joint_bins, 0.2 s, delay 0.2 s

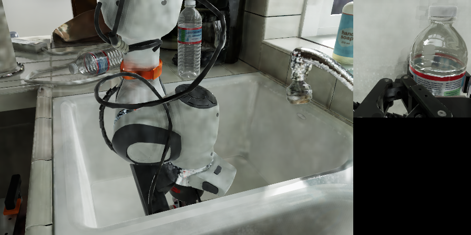R joints 7 35 18 -142 32 181 -13, 405 195 -234, 0 18 -98, -3 98 18, 60. Camera 251 -317 309, 23 86 -46, 96 -26 0

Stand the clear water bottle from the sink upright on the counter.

138 96 119 119 124 105 140 58
